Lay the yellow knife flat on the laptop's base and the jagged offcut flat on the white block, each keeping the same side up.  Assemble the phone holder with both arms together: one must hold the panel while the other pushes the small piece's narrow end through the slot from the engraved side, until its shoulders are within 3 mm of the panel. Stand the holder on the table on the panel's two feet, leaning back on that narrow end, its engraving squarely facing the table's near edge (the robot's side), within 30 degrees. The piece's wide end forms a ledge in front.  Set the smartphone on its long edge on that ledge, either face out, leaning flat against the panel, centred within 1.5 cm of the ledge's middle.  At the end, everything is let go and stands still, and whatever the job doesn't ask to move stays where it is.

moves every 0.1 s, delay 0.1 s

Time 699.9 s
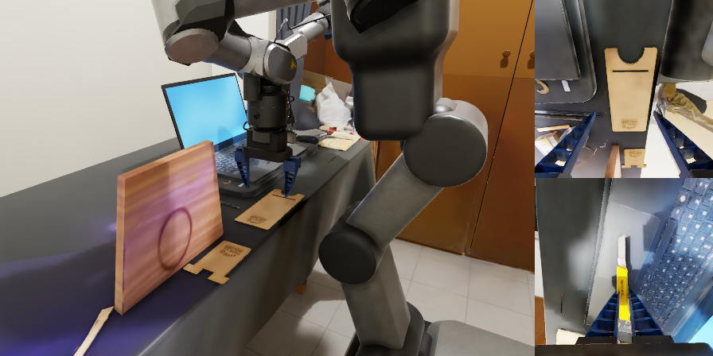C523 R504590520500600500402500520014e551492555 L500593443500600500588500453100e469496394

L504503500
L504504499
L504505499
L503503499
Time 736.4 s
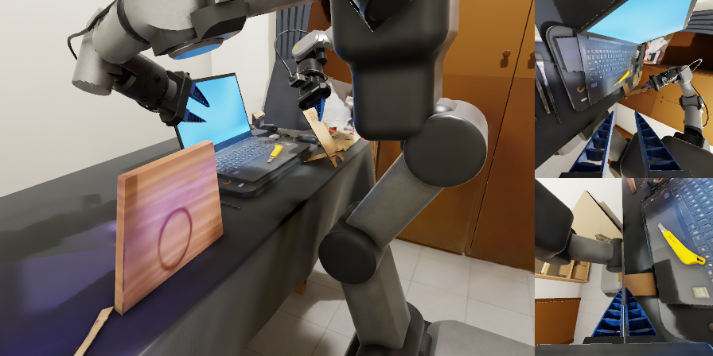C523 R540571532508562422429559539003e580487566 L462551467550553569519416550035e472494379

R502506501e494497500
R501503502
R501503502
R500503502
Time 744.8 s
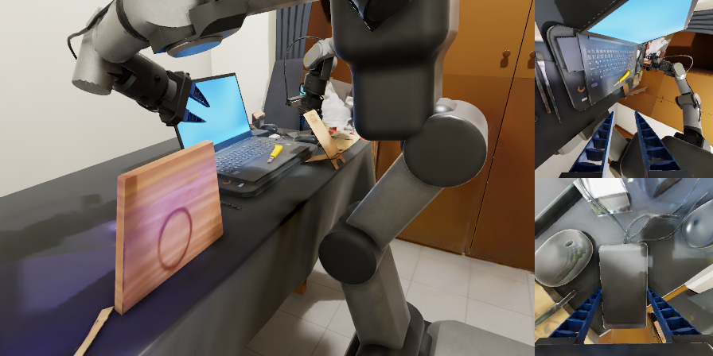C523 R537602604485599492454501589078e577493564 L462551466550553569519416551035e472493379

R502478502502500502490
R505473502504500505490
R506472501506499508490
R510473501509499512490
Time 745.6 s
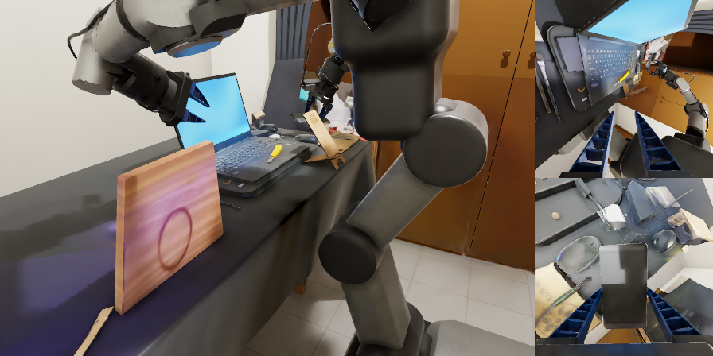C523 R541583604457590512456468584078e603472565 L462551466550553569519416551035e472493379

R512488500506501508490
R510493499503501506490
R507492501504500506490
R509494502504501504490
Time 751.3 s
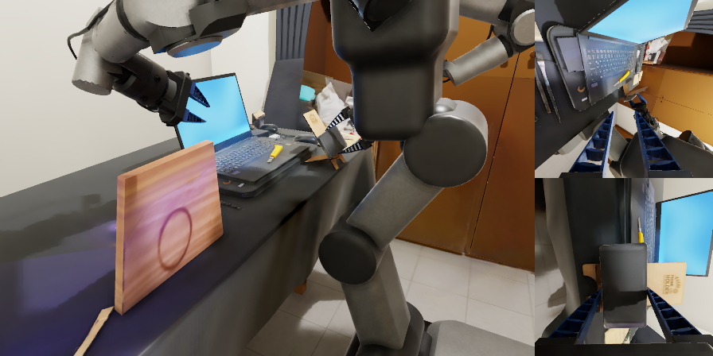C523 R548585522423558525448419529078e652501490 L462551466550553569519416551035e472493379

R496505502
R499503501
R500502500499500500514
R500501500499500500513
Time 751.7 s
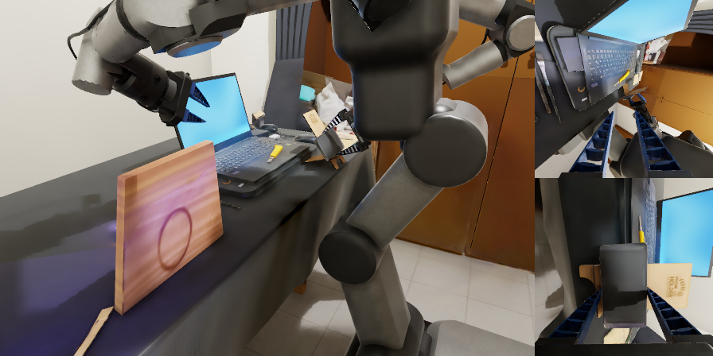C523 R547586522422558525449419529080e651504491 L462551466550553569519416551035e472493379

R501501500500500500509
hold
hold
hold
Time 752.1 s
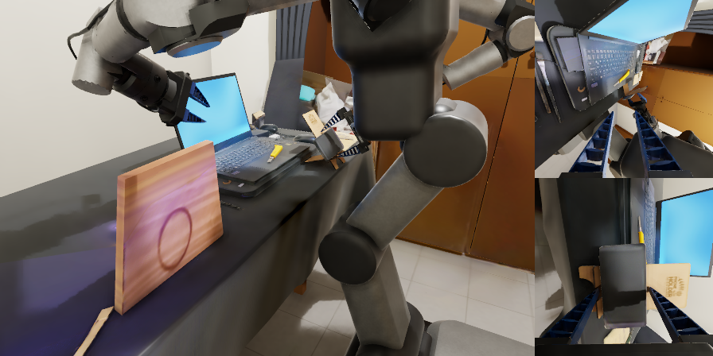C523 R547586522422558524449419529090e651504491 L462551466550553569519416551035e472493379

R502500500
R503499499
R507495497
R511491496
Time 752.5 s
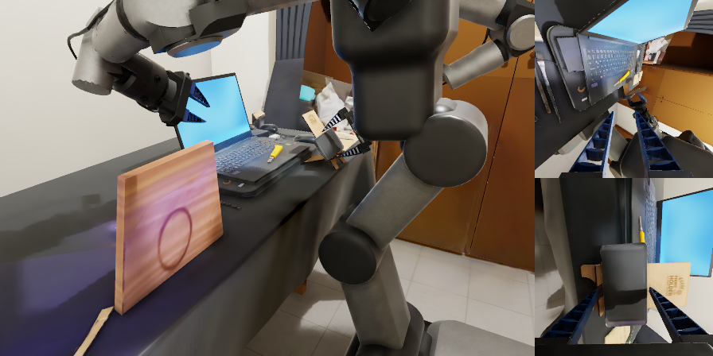C523 R548586521422558524448419529090e652501489 L462551466550553569519416551035e472493379

R516487495
R520485495
R521485495
R521485495
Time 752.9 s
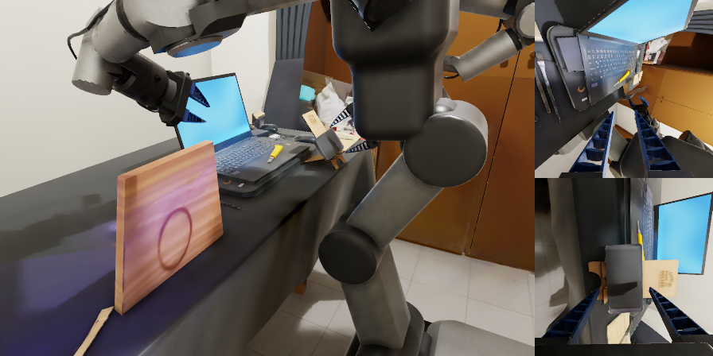C523 R555580519422558524449419529090e653494481 L462551466550553569519416551035e472493379

R515489496
R511493498
R504496500
R501498501
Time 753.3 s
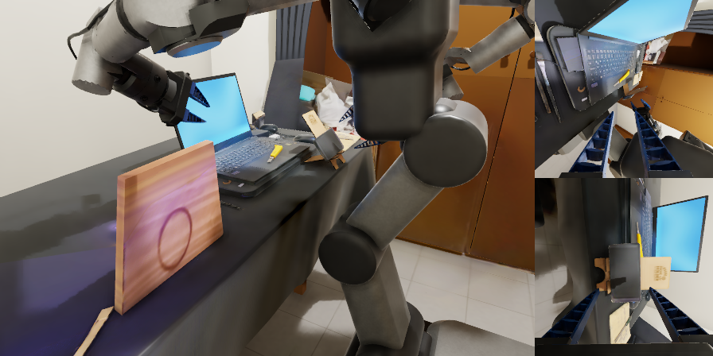C523 R560578518423558524448419529090e653488476 L462551466550553569519416551035e472493379

hold
hold
hold
hold
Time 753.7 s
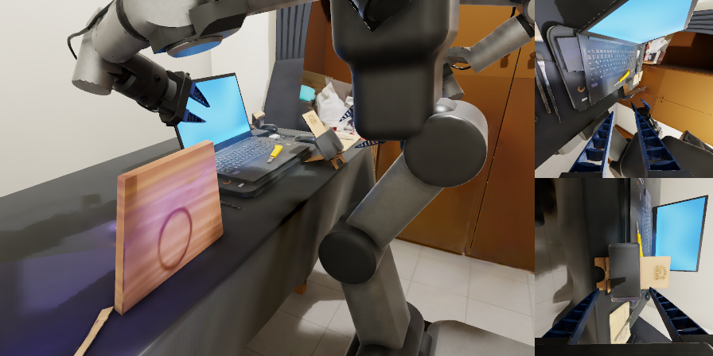C523 R560577518422558524448419529090e653488475 L462551466550553569519416551035e472493379

hold
hold
hold
hold
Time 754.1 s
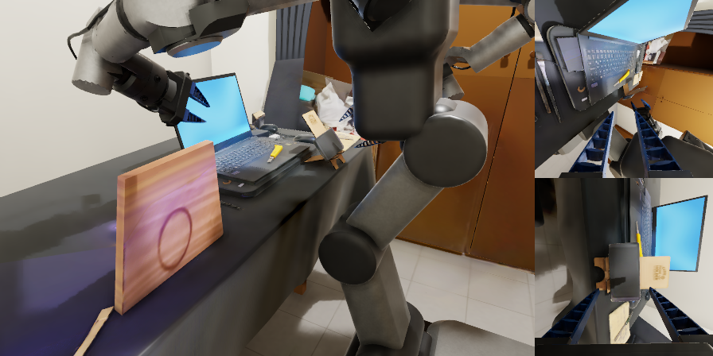C523 R560577518422558524448419529090e653488475 L462551466550553569519416551035e472493379

hold
hold
hold
hold
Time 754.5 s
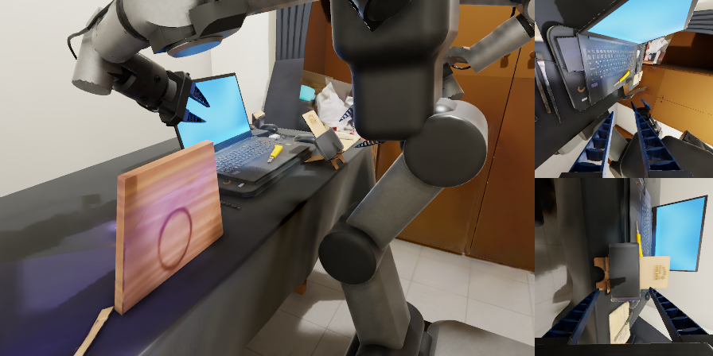C523 R560577518422558524448419529090e653488475 L462551466550553569519416551035e472493379

done
